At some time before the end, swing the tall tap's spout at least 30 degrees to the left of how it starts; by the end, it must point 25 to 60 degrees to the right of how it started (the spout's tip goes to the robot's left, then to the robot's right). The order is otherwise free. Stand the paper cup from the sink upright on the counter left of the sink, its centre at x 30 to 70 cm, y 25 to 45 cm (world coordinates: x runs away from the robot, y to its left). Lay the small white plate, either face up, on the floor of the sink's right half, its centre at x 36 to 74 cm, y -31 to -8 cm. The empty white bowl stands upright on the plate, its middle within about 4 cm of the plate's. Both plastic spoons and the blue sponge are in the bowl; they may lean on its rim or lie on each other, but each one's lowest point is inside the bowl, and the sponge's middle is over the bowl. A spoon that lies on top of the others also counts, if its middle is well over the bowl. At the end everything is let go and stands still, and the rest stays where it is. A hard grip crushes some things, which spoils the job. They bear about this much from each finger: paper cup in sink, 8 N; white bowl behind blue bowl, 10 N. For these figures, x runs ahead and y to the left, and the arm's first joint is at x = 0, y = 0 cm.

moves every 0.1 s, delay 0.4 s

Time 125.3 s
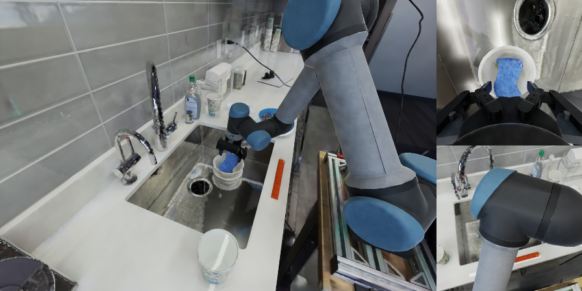C537 R521657426496598519409489540085

R499493499
R499495500
R499497500
R499498500
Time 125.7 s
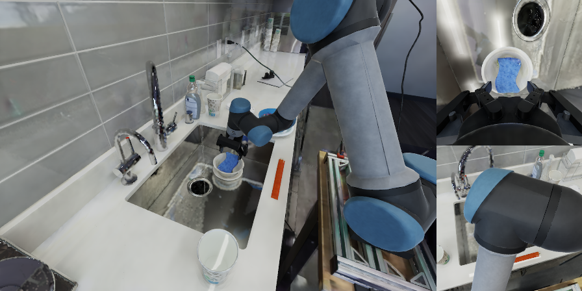C537 R521653426496598519409489540085

hold
hold
hold
hold
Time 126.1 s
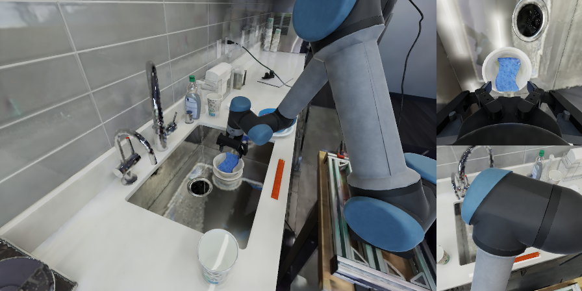C537 R521651426496598519409489540085

R494493501500498500500
R478472503502494501500
R455439504505487502500
R430398502508480504500
R438408501507482504500
R424375490510477505500
R443402489507483504500
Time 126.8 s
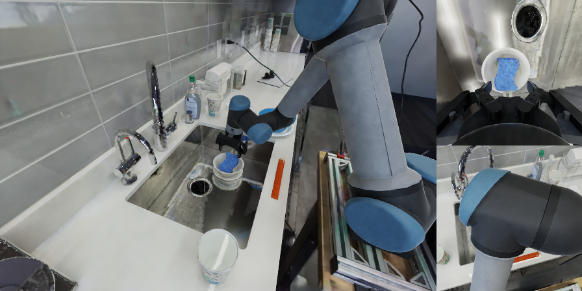C537 R518648426495598520408488537085

R432367474510478505500
R449396477507483504500
R441359459510477505500
R456390466508482504500
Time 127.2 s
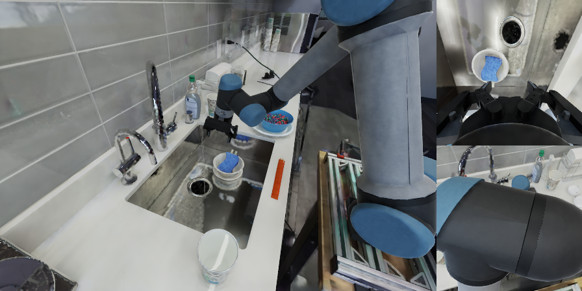C537 R502623425488596525404483520085

R454358447510477505500
R467390457507483504500
R470366440509479505500
R480398452507484504500
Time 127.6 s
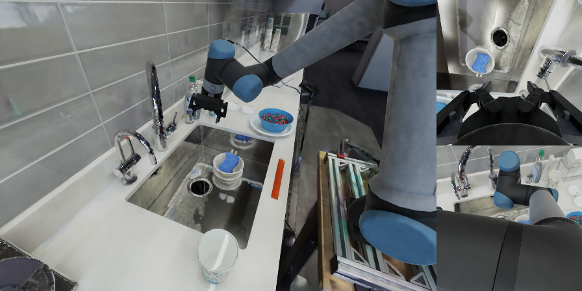C537 R488594419481594529402479503085

R485383440508482504500
R492386437508483504500
R495410450506486504500
R499427458505489503500
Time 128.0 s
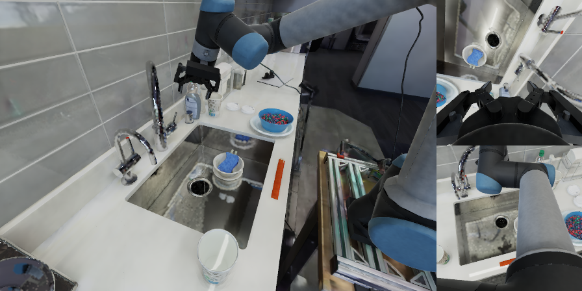C537 R480569408473591532404476488085

R500453473503493502500
R500472484502496501500
R500484491
R500492496
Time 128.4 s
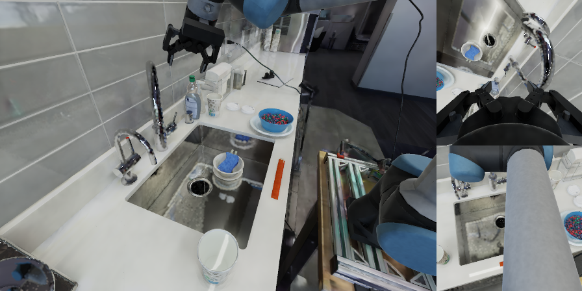C537 R478543395466588533407474474085

R500495498
R500497500
R499498500
hold
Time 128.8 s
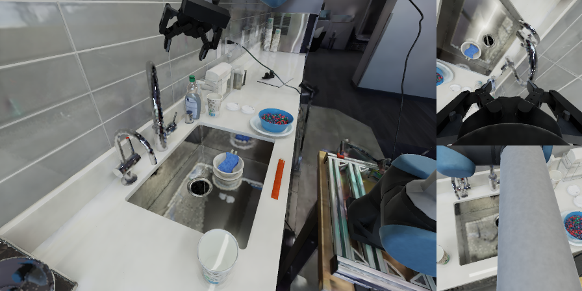C537 R478535389464587533409474469085

hold
hold
hold
hold
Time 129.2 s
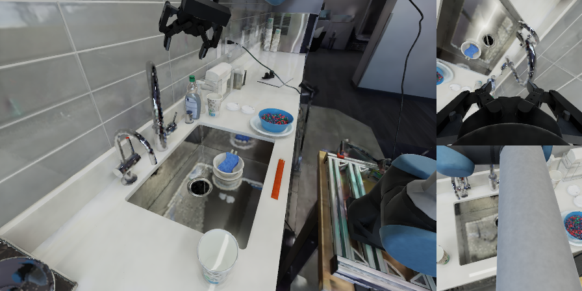C537 R478534389464587533409474469085

hold
R497501501499499499500
R489500501498497495500
R479500500495494490500
R469499497493491484500
R462500494491489479500
R459501490490487476500
R461502487490487475500
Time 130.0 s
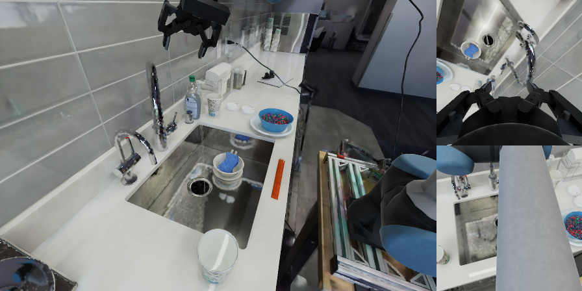C537 R476533389465588532409475468085

R467503486491488477500
R476504488493490482500
R485503491495493488500
R492503494497496493500
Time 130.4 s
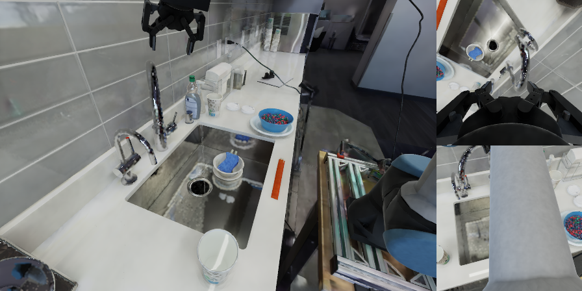C537 R467533388478595522409489460085

R496502497498498496500
R498502499
hold
hold
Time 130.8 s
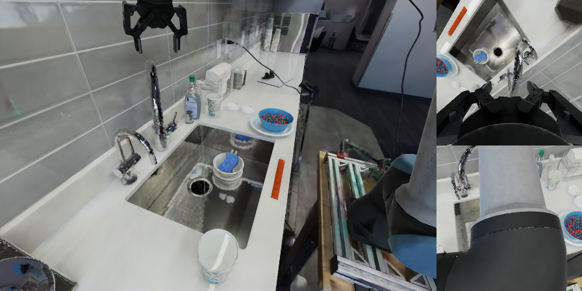C537 R461534385490598516411499454085

hold
hold
hold
hold
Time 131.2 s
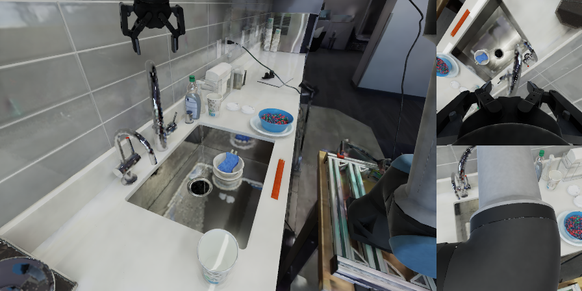C537 R461534385492599515412500453085

hold
R501505500
R501511500501499500500
R502517501
R503520501501498501500
R503522501
R503522501
R503522502500498500500
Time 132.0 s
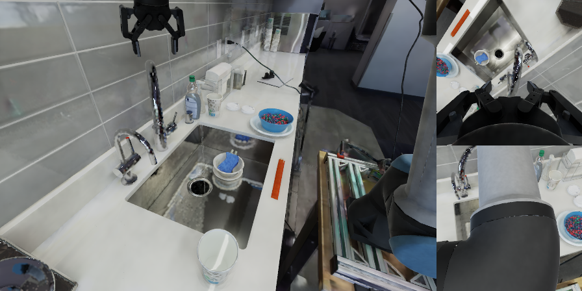C537 R461536385492599515412500453085

R508516505500493500500
R513511508500488500500
R517506511500484500500
R515502510500486501500
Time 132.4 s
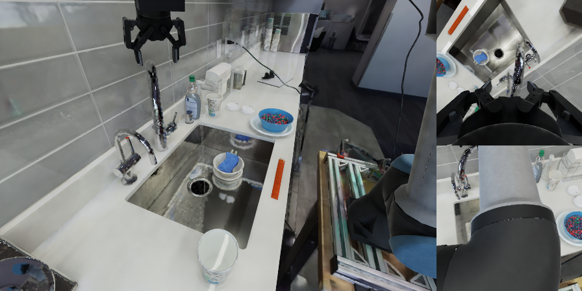C537 R461541385492598515413500451085

R516500512500485501500
R517500513500484501500
R518500515500482500500
R516500514500484500500
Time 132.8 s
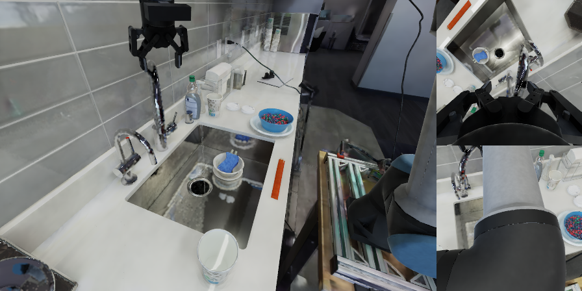C537 R463545386491599514417500444085

R516500515500483500500
R516499516500483500500
R516499518500482500500
R514499516500484500500
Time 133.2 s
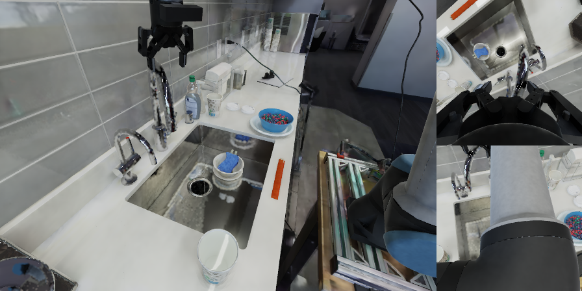C537 R467545390488598513427500432085

R514500517500484500500
R514500518500483500500
R514500520500482500500
R513500517500484500500
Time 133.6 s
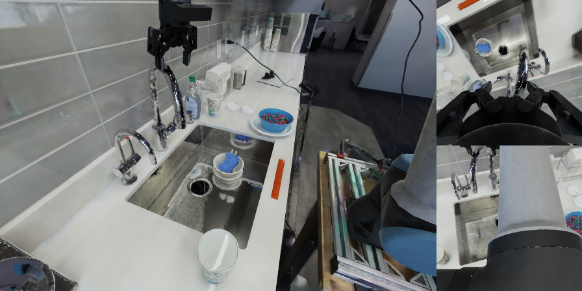C537 R470545393487599511438500422085

R512499518500483500500
R512500519500483500500
R512500521500482500500
R510500518500484500500
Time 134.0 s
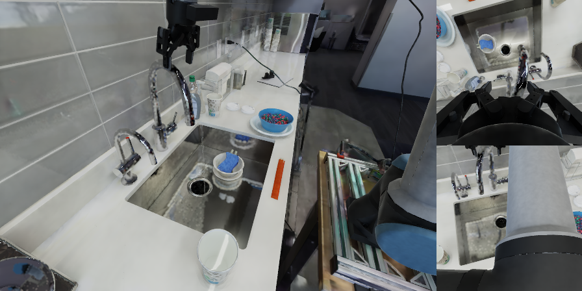C537 R473545397485599509450500414085

R509499520500483500500
R508499521500483500500
R508499523500481500500
R507500520500484500500
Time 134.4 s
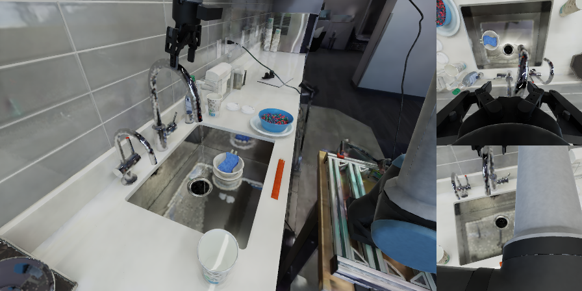C537 R476545402484599506463500407085

R506500521500484500500
R505500522500483500500
R504500523500482500500
R503500521500484500500
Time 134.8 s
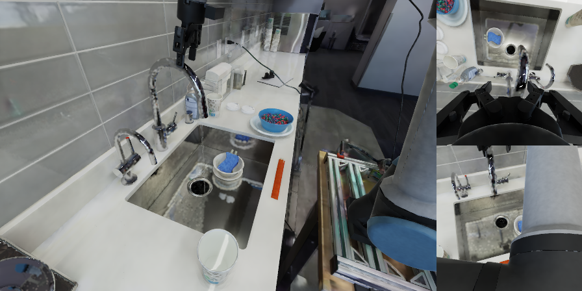C537 R477545406483599504477500403085

R502500521500483500500
R502500522500483500500
R501500524500482500500
R501500521500484500500
